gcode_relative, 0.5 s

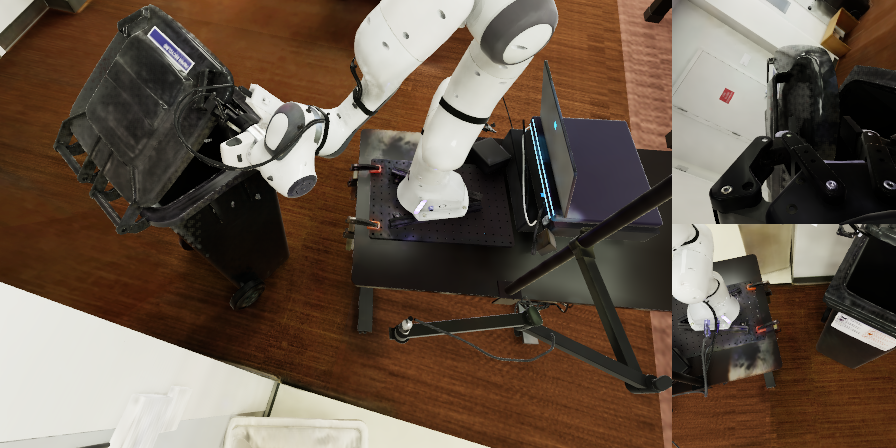R 558 -16 398, 69 -72 -11, -45 -31 -84, 49. Camera 239 612 1058, 2 -44 -90, -100 -7 1

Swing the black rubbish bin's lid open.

G91 G1 X45.7 Y67.6 Z80.8 A-15.3 B6.5 C5.2 S40.0
